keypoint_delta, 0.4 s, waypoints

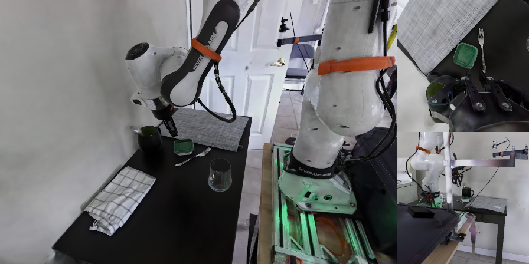R -113 419 621, 13 94 32, 41 24 -88, 26. Camera 572, -2 56 83, 100 3 0

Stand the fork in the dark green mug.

R527599511503524435511500447
